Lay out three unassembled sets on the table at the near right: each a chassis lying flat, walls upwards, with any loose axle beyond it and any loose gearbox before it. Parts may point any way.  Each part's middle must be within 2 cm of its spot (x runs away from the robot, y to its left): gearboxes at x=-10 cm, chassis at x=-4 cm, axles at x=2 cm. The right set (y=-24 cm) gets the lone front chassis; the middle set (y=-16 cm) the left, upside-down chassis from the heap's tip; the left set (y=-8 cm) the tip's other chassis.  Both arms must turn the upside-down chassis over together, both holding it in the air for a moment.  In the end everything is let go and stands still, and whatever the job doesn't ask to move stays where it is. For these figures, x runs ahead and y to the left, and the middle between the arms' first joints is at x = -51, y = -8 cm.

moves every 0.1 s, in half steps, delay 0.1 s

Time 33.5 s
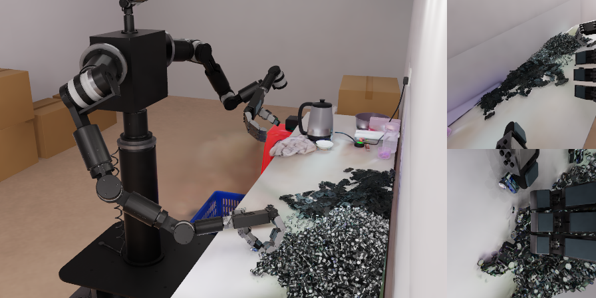C520 R536720612516596476418527550011e409660600 L560665791588536468466498406114e510650845

R490474497494528500500
R488486496492532501500
R491496503498518501500
R496500506
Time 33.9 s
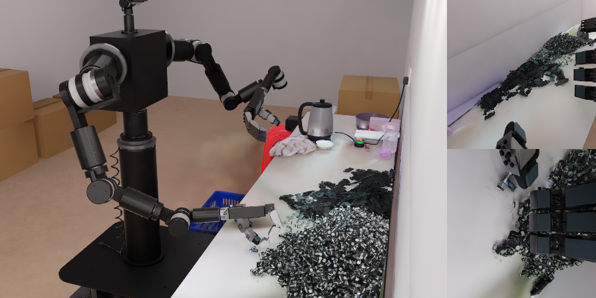C520 R534716610511594467428530563011e403663609 L560665791588536468466498406114e510650845

hold
hold
R493502486503490501500
R482506470505478502500
R484514470500484500500
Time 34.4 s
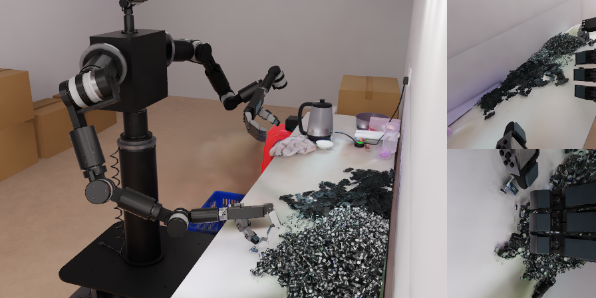C520 R532716610512595471425528560011e402663607 L560665791588536468466498406114e510650845

R493520481497494499500
R499522496
R502518499
R500512500
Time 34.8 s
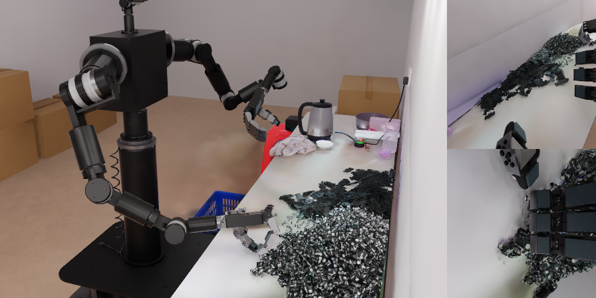C520 R531720606514595472423528557011e402661600 L560665791588536468466498406114e510650845

hold
hold
hold
R481502513501508502500
R463502527501518502500
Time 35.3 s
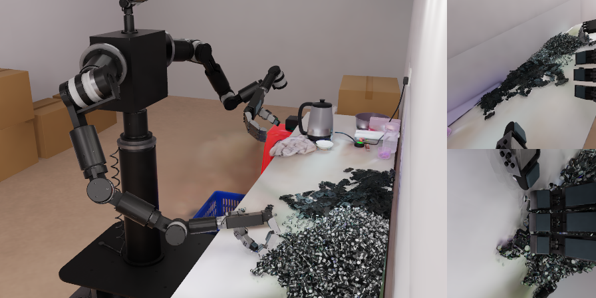C520 R531720607514595471423529557011e402662602 L560665791588536468466498406114e510650845

R455506538503520501500
R452508543503520501500
R456506548503520501500
R461506555503518501500
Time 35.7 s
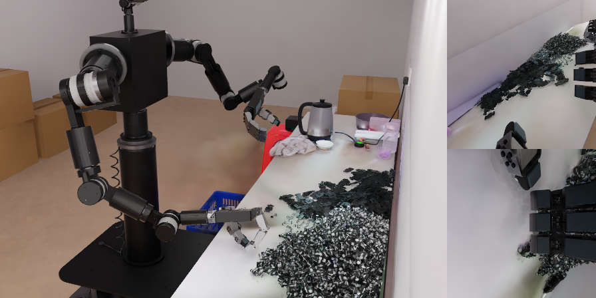C520 R523720613510595469433529568011e394664616 L560665791588536468466498406114e510650845

R465504560502516499500
R468504563502514499500
R471504566503512501500
R473504566503512501500
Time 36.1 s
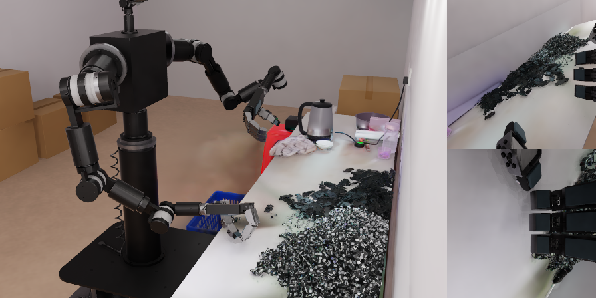C520 R516720624506594467441530575011e390664632 L560665791588536468466498406114e510650845

R473504566503512501500
R473502566503512501500
R476502560503512501500
R479504553502510499500
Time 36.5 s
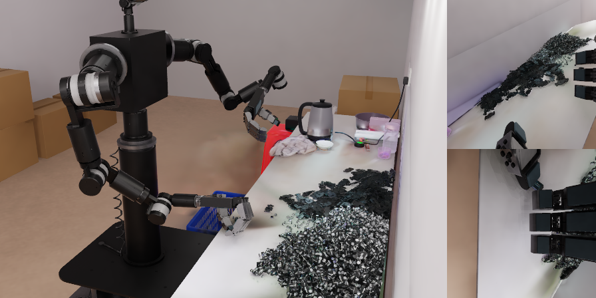C520 R510722638502595468448528580011e389661645 L560665791588536468466498406114e510650845

R492500529
R499500509
hold
hold
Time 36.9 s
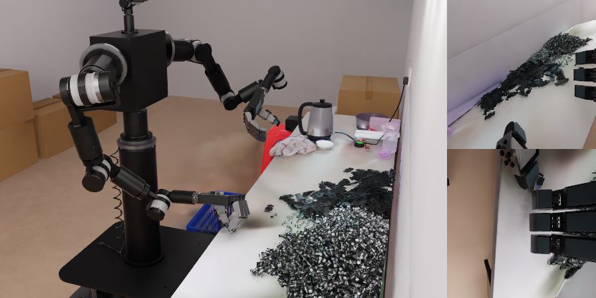C520 R508722643501595469451528582011e390659650 L560665791588536468466498406114e510650845

hold
R491498505
R483498511
R480492514
R481482513
R487466511
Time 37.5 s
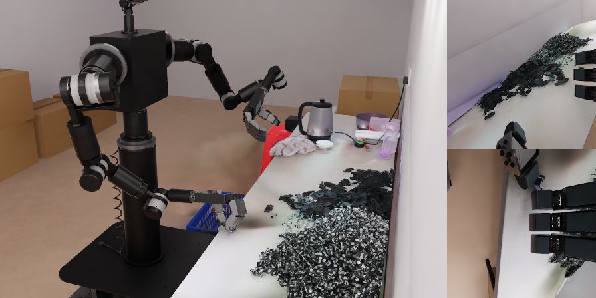C520 R505720645502595468451528582011e387659651 L560665791588536468466498406114e510650845

R492454507
R495472504
R496496501
hold
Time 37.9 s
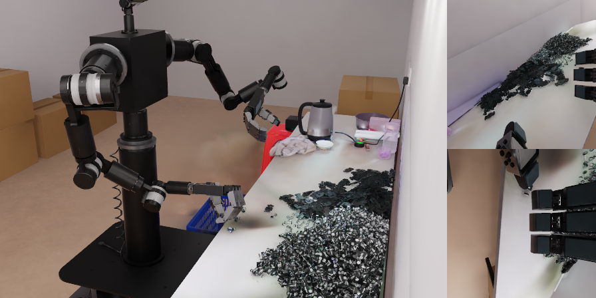C520 R504714646502595469451528583011e382657653 L560665791588536468466498406114e510650845

hold
hold
R522496519499492503505
R544494539498482505505
R572488561496472506513
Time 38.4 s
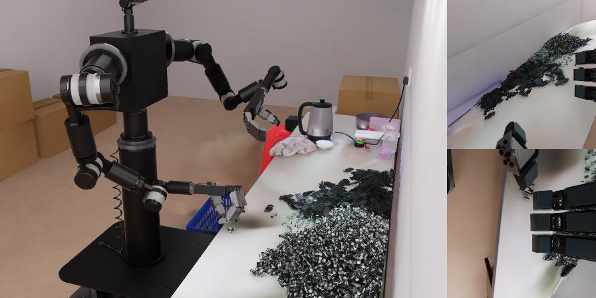C520 R506714649501595468447527580016e384658653 L560665791588536468466498406114e510650845

R587486574494464507512
R594482580492462507517
R596484579493462509512
R597484581493462509516
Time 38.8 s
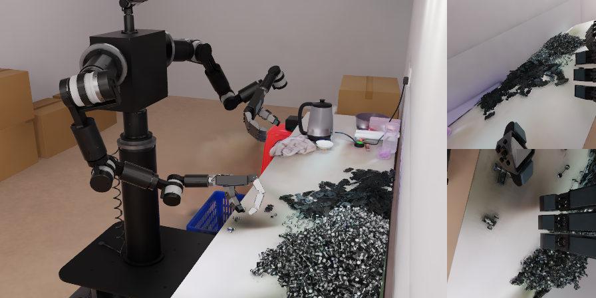C520 R524711665505594465427527563041e397660649 L560665791588536468466498406114e510650845

R597484577492462507512
R596484575492464507516
R594486569490466508512
R568502549493474505507
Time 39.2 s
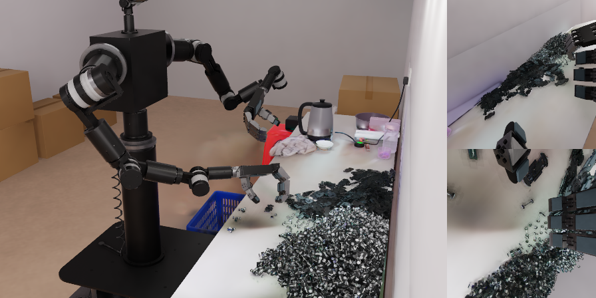C520 R544709683508593464411523539067e418658643 L560665791588536468466498406114e510650845

R544520526494484502500
R521516511498494501500
R507500502
hold
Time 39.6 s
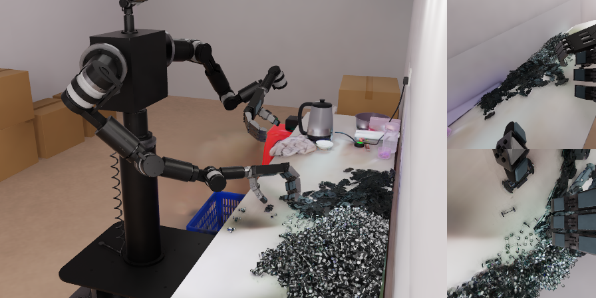C520 R551712689510592462407522529072e432653641 L560665791588536468466498406114e510650845

hold
hold
hold
R506514483500502500500
R510530464500506500500
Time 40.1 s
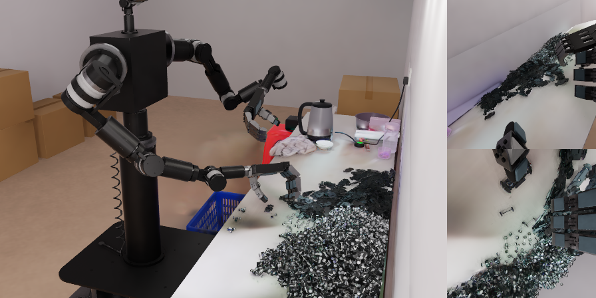C520 R552712688510592462407522529072e433653641 L560665791588536468466498406114e510650845

R509532473
R504528492
R499520498
R497520497
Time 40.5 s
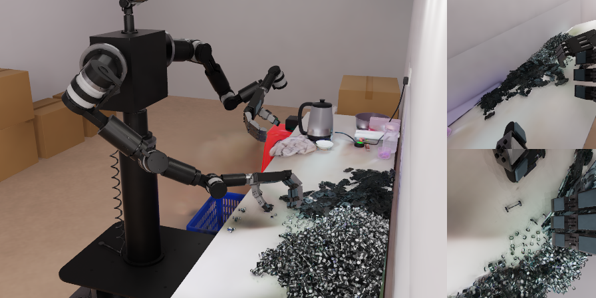C520 R553718683509592462408522532072e435651641 L560665791588536468466498406114e510650845

R480512475498502501500
R462504455498504501500
R450508435500506500500
R451508431
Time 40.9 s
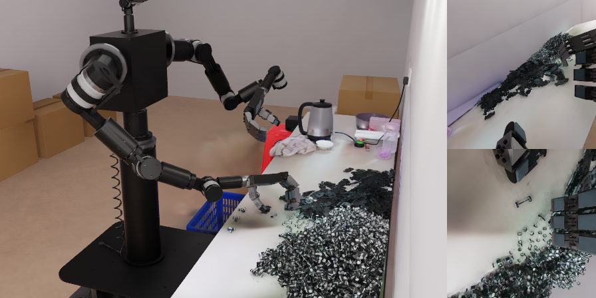C520 R548718678510592462409524533072e429655637 L560665791588536468466498406114e510650845

R454508428499504503500
R457508424499506503500
R459508424
R461506423498504501500
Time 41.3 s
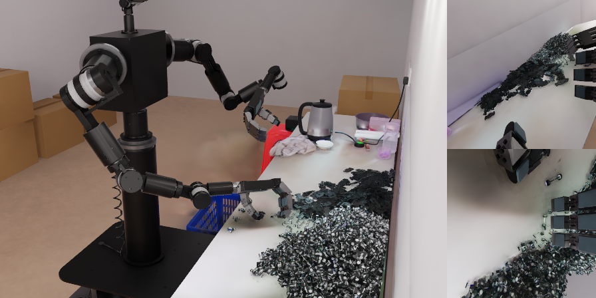C520 R540718663509592462410523536072e416662625 L560665791588536468466498406114e510650845

R461506423
R459506426498504501500
R461506423
R461504425501504502500
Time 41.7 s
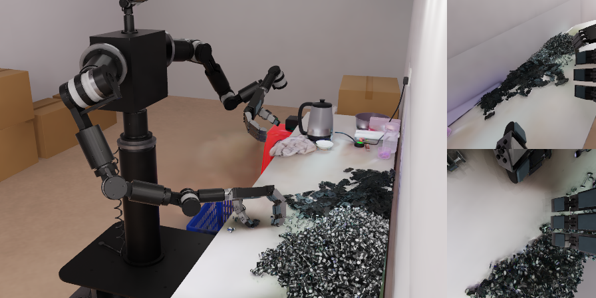C520 R532718648508592462411524539072e407663614 L560665791588536468466498406114e510650845

R466504432
R468506442498504501500
R481504467
R494504489
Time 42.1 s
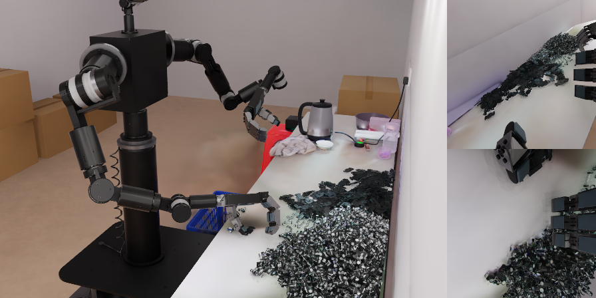C520 R526719636507592462412523541072e400663605 L560665791588536468466498406114e510651845

R497504499
R497504499
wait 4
R490498495 L504514475498484507495
R480494492 L505528451495470515495
R485466495 L508542424491454522493e452536456
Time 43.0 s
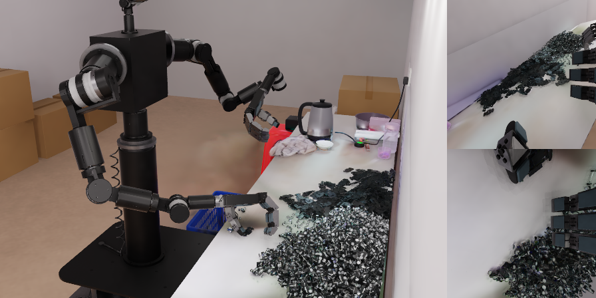C520 R525719635507592461412524541072e399663605 L560667789588538471470497405109e509652843

R495438498 L508552407491442527491e438542438
R501416504514506514500 L507556399490440529494
R503404509528512528500 L509558398490438529491
R504422516538516539500 L511556398490438529493
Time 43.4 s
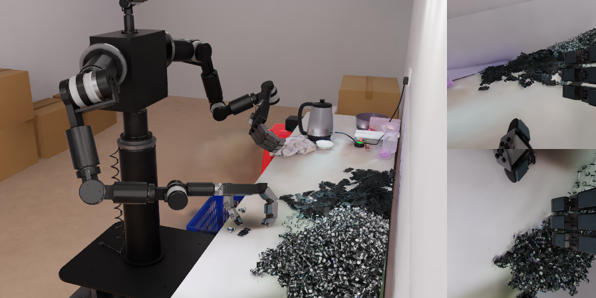C520 R523705634498594467412514544072e397662604 L562679769582557508517488402093e495660827

R504444522545518547500 L509556398490438529491
R507454523548518548500 L509556398490438529494
R508454522547520546500 L509558398490438529491
R508458521546520549505e606472550 L509556398490438529494
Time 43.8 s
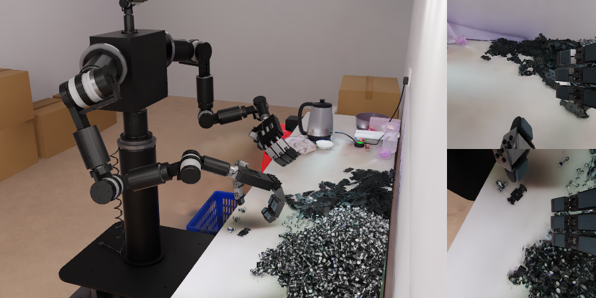C520 R524693638464593501421468553072e411661615 L565691747557574536562490422075e479662803

R510460520546518549505e608460537 L507556399490438531491
R511458524547518546500 L507558399492440531494
R510458520545520547500 L507558399492442529491
R509460518545520547500 L506554430492458520500e495474459
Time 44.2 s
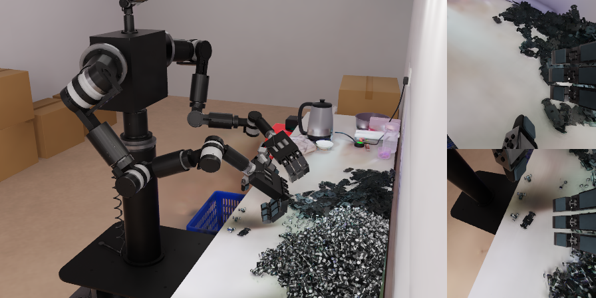C520 R525686642439572534444431546077e430655621 L566702729523585548588502453058e469654781

R509460518545520547500 L504550458495476510500e508502504
R509460518545518547500 L505528485499490503500
R509460518545518545500 L500508496
R507468512535514536500
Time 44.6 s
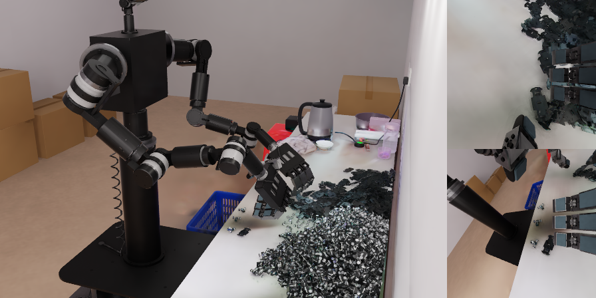C520 R527677647427524564484403518077e447642619 L567713719504588548596511472059e469651776

R505478507524510525500 Le507516525
R503488503511506513500 Le507516525
hold
hold
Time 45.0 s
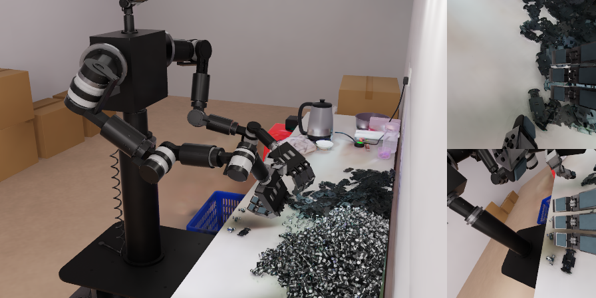C520 R528674649430503571500400504077e453636616 L568712718504588547596510473059e470652778

hold
hold
hold
hold
